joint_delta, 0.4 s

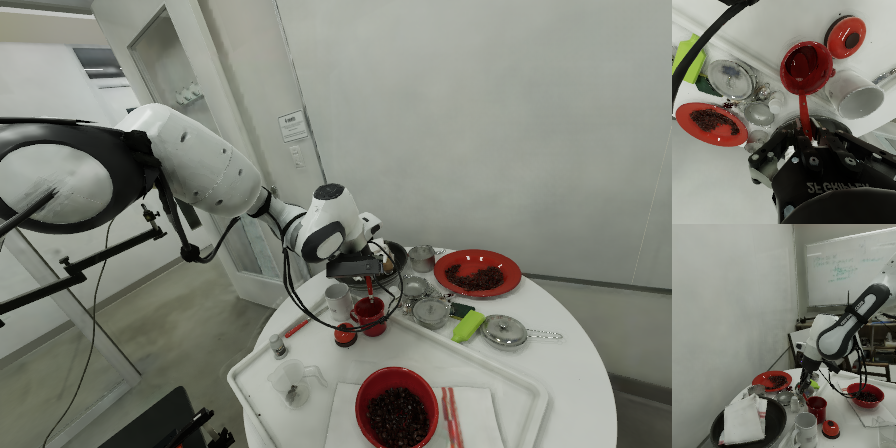R joints -12 40 14 -104 6 161 -38, 723 27 151, 31 17 -94, -51 86 -1, 17. Camera 293 -458 615, 56 74 -39, 70 -66 -25

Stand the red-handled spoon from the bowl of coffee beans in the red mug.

R491497510494499502499483
